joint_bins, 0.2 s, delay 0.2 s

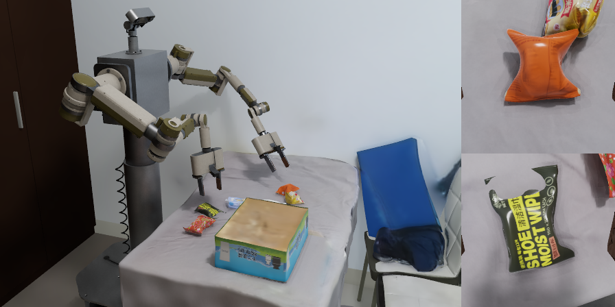R joints -31 89 -96 -127 -95 -56, 339 -22 121, 11 -4 -99, -49 -87 -2, 83. L joints 28 28 -99 126 -27 155, 548 332 121, 59 -32 -74, -49 -87 -1, 84. Camera 1032 -1676 937, -32 88 -34, 94 34 0

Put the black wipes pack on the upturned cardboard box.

127 129 128 126 128 118 251 128 128 128 128 128 128 255
